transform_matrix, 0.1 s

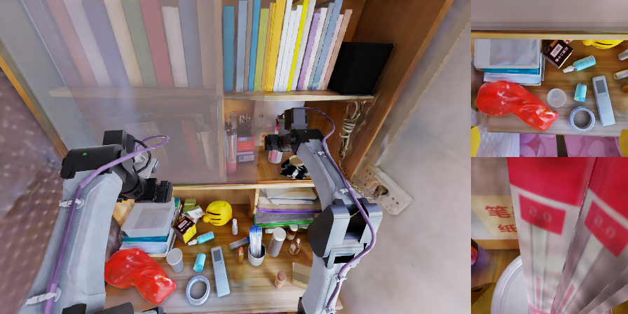R 517 -196 518, 83 1 -56, 0 -100 0, 73. L 276 257 475, 47 2 -88, 0 -100 -2, 93. Camera -83 21 872, 82 -5 -57, -4 -100 3
right matrix: 0.561 0.005 0.828 0.517 -0.001 -1.000 0.006 -0.196 0.828 -0.005 -0.561 0.518; gripper: 0.073
left matrix: 0.883 -0.005 0.470 0.276 -0.014 -1.000 0.017 0.257 0.470 -0.022 -0.882 0.475; gripper: 0.093

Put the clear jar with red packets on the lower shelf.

right matrix: 0.534 0.005 0.846 0.504 0.000 -1.000 0.006 -0.196 0.846 -0.003 -0.534 0.535; gripper: 0.074
left matrix: 0.883 -0.004 0.470 0.276 -0.014 -1.000 0.017 0.257 0.470 -0.022 -0.882 0.475
